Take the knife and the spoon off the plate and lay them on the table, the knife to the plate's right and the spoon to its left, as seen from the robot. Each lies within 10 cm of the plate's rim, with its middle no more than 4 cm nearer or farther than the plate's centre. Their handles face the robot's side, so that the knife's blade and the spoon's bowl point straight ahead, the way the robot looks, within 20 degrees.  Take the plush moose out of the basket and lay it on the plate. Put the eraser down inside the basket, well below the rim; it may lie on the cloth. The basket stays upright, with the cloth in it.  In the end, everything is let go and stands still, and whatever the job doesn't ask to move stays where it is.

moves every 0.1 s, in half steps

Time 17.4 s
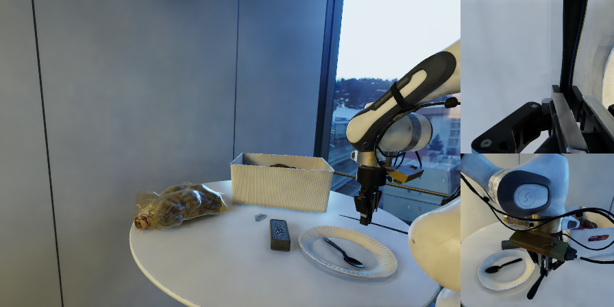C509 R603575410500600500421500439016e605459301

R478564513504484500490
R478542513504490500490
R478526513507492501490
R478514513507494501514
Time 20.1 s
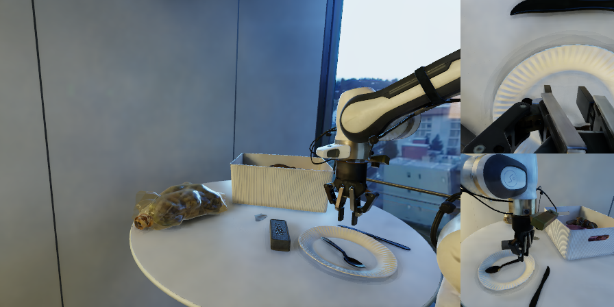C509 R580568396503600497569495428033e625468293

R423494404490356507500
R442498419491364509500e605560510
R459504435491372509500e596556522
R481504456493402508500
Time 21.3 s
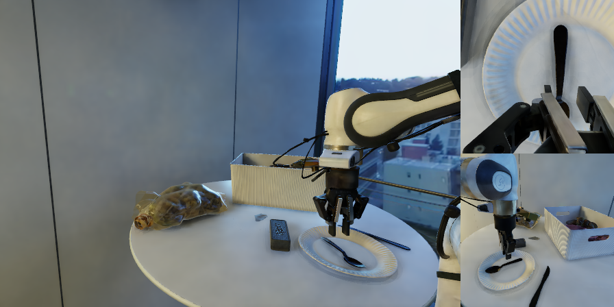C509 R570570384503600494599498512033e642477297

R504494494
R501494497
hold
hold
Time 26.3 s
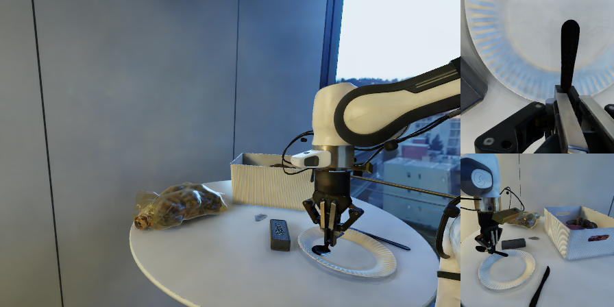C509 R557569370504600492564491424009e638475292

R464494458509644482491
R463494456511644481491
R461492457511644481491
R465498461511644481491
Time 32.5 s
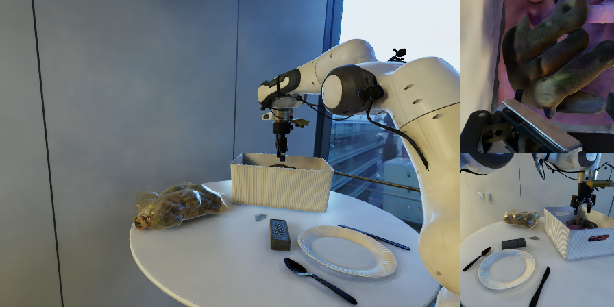C509 R556545495505600501492502400088e576481376

R478472509501490511500
R481468503501492511500
R482470500499492512500
R484474499499494512500
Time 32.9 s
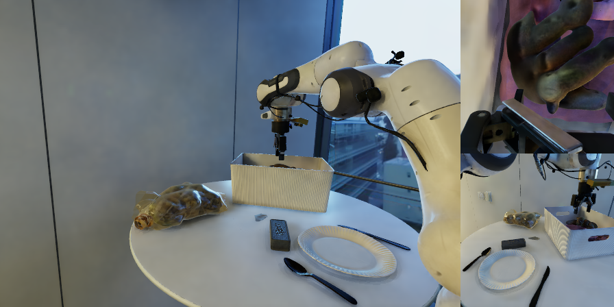C509 R555544496504600502494502400088e576482377

R487480500500494509500
R492488502501496506500
R496496500
hold
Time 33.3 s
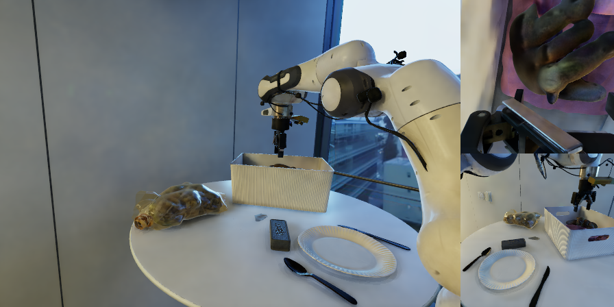C509 R553541496500600502497502400088e576482377

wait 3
R504514489497498499500
R508526480495494498500
R509544478495494498500
R509556478497494499500
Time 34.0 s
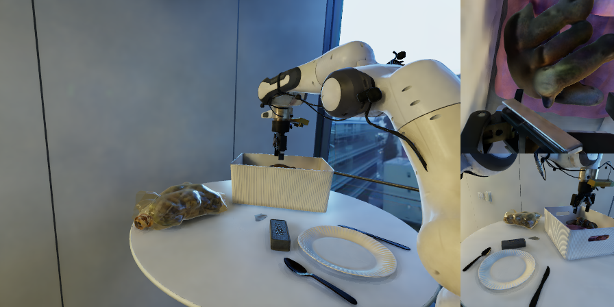C509 R554545494500600499499499400088e576482377

R507560483
R504558489
R504548489
R502540490
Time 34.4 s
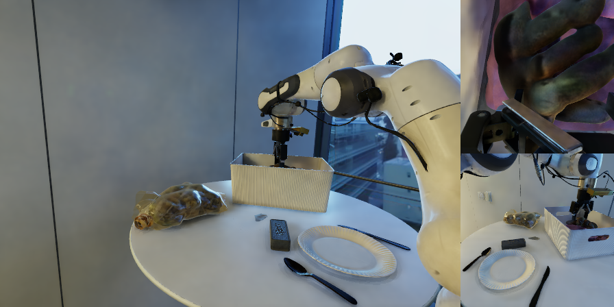C509 R554554494500600498500498400088e576482377

R502532490
R500528491
R500518491
R500508491
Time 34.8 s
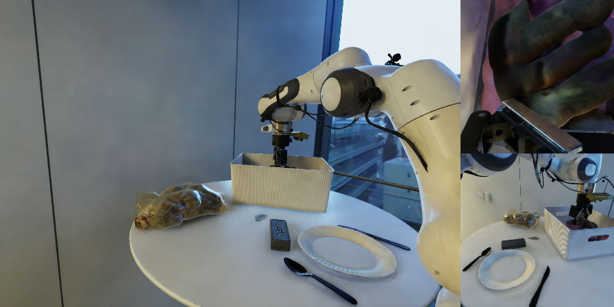C509 R554558494500600498500498400088e576482377

R500500491504500500460
R498496492504500500460
R498496492504500500460
R500498491502500499460
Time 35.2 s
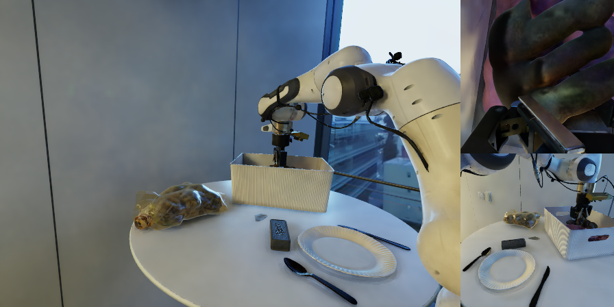C509 R554558494500600499500499400067e576481376

R502502490502500499460
R504506494501500497460
R505500497501500497460
R505492497499500498460
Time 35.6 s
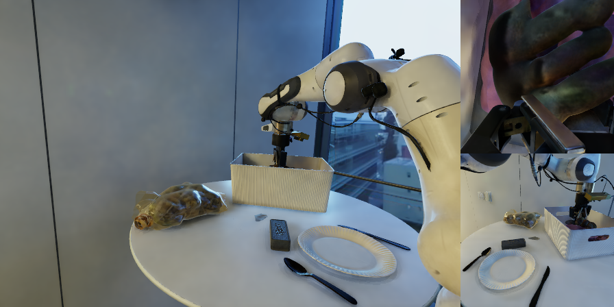C509 R554558493499600500500500400062e576480375

R506476499
R505462502
R505456502
R505456502
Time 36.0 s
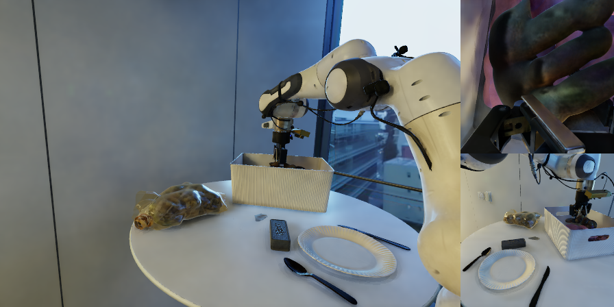C509 R553555493499600501500501400062e577479374

R507468501
R506480504496500496490
R508490503496500496490
R507494505496500496490
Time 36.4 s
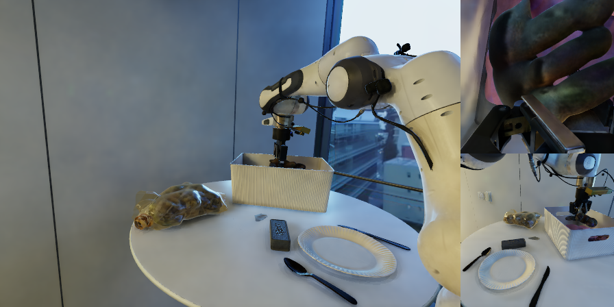C509 R553551492498600501501501400062e577478373

R507494505496500496490
R507494505496500496490
R506494508
R504496513
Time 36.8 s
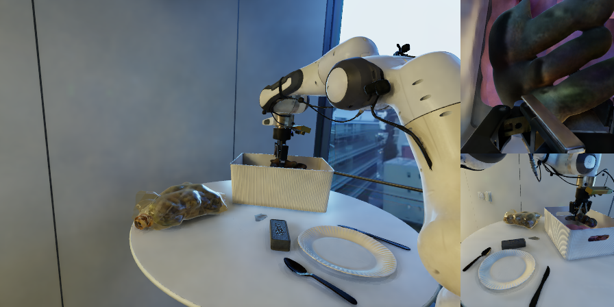C509 R554551491499600499500499400062e577478373

R503496514
R500498513
R499498507
R499498503
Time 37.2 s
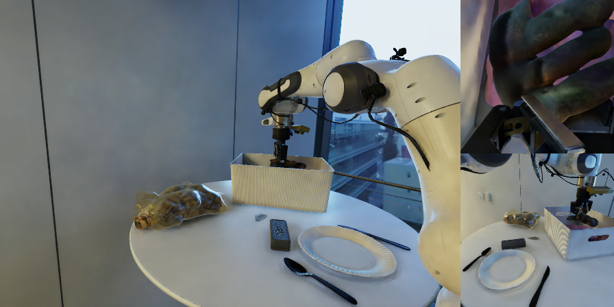C509 R554551493501600499501499400062e576480375

hold
hold
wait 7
R504484489500508500490
R504468480500514500490
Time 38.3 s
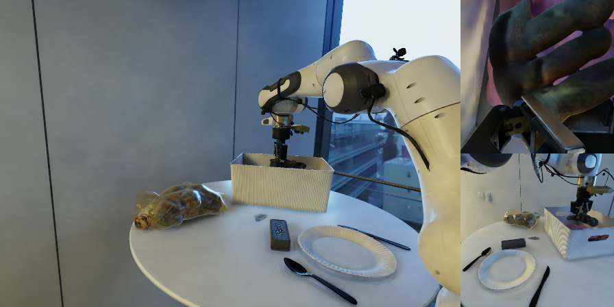C509 R554550493501600499499499400062e576480374

R507428456500532500490
R510392435500546500490
R516374396500560500490
R519372368500570500490
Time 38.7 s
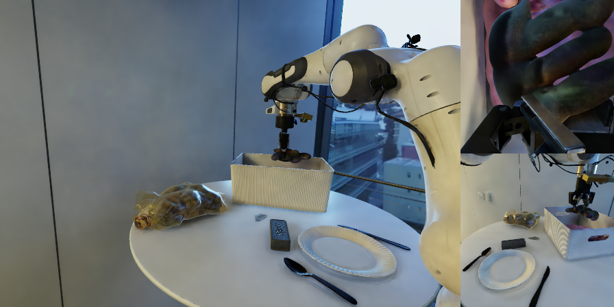C509 R556536486501600499477499403062e578474368

R523406335500574500490
R528442312498574501490
R530480295498572501490
R531504288499570503490
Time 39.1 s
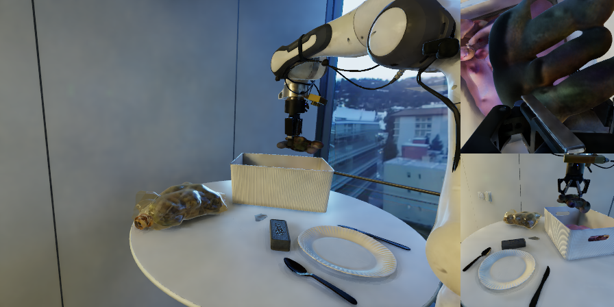C509 R561524463502600498442499418062e586462347

R531516288501570502490
R530522294504568503490
R527534297506570504490
R525546302508570503490
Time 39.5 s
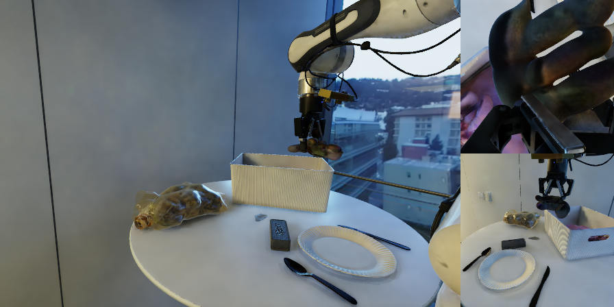C509 R566524438502600495420499440062e597456326

R522576315510572502490
R524600327509572500490
R524628345509572500490
R525648361508572498490
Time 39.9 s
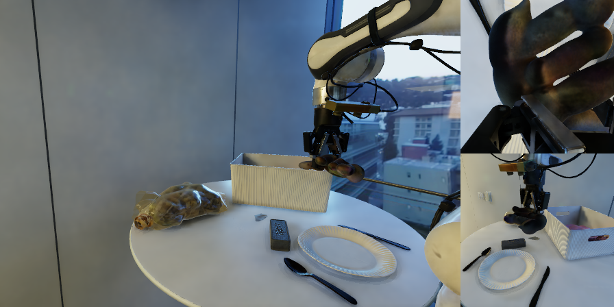C509 R570536410501600494403500477062e607460300

R525658374508570498490e512550362
R522662382509568500490
R517658407507554501490
R507654429508542503490
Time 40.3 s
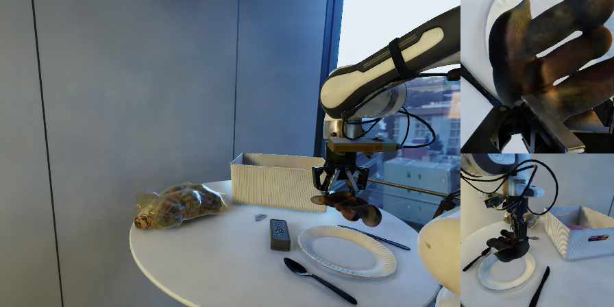C509 R574558394503600495400504507062e609465286

R499628458507528505490
R496606478505516506490
R493576490504510507490
R492558497503506505490
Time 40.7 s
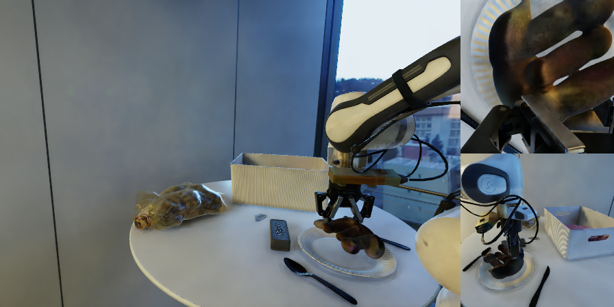C509 R575572390503600498401503514062e608467283

R492538502501506506490
R491526504500506504490
R491520504500506504522
R491516504500504504522
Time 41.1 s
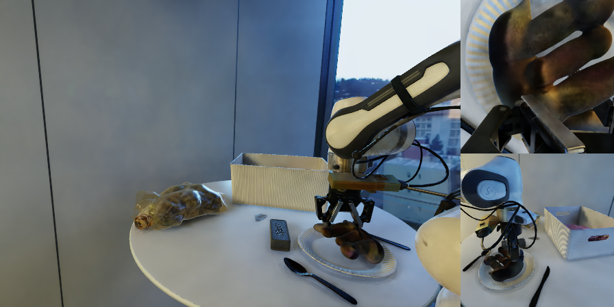C509 R575574389503600498401503515062e608466283

R493516504500504504522
R493516504500504504516
R495514503500504504507
R496512500
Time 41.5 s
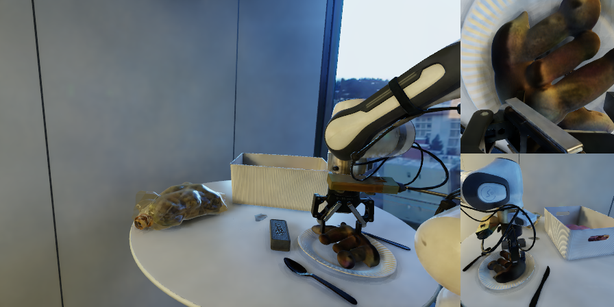C509 R574576390501600498401501517085e607466284

R497508499
hold
hold
hold
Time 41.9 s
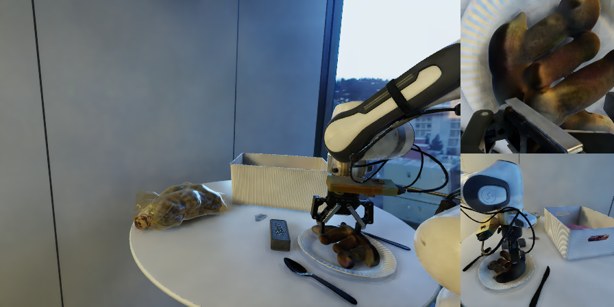C509 R574577390500600498402501518085e606465285

hold
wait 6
R500478500
R500460500
R490416503
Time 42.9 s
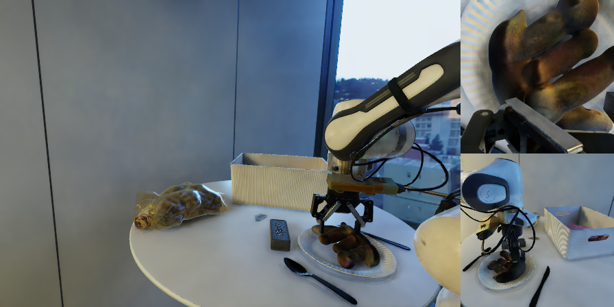C509 R573575391500600499401500517085e607466284

R480376501
R428394513497500499491
R380430524497500499491
R342478529496500497489
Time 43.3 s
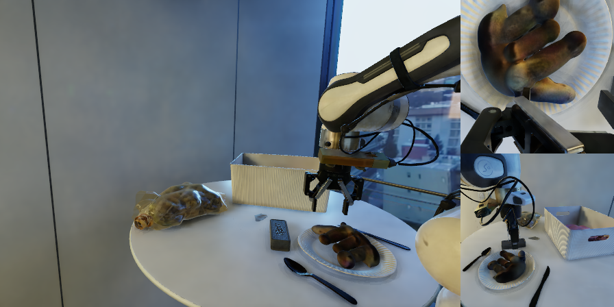C509 R564560393498600503401498516075e607467282

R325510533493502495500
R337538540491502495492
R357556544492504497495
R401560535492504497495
